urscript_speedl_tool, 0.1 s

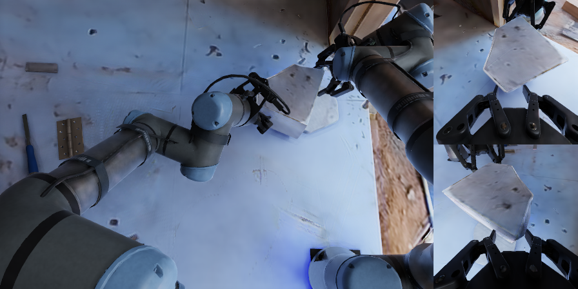R 277 886 452, -62 77 -13, -20 0 98, 70. L 110 865 357, 43 83 34, 62 0 -79, 60. Camera 973, -1 96 29, 100 1 0

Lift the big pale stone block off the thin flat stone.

speedl(in_tool([0.023, -0.011, -0.013, 0.00, 0.00, 0.00]), a=5) # right
rq_move(52) # right
speedl(in_tool([0.001, 0.007, -0.008, 0.00, 0.00, 0.00]), a=5) # left
rq_move(80) # left
